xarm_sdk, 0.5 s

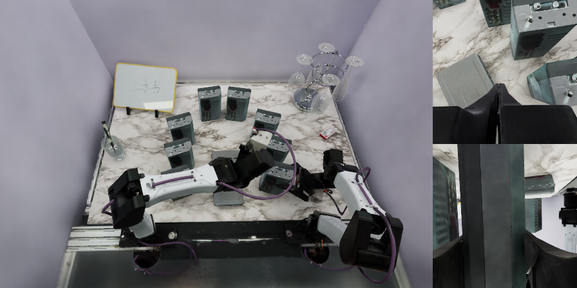R 181 -196 100, 21 67 -71, -95 31 1, 59. L 226 -72 189, 77 -36 -53, -44 -90 -3, 3. Camera -146 61 940, 50 -1 -87, -2 -100 1
right.set_servo_cartesian([181.5, -196.0, 100.4, 178.9, 44.7, -108.7])
right.set_gripper_position(554)
left.set_servo_cartesian([226.1, -71.6, 189.2, -177.3, -57.9, -28.3])
left.set_gripper_position(25)

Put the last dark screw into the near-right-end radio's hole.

right.set_servo_cartesian([181.5, -196.0, 100.4, 178.8, 44.7, -108.7])
right.set_gripper_position(453)
left.set_servo_cartesian([217.1, -119.6, 272.3, -193.3, -73.4, -12.9])
left.set_gripper_position(0)
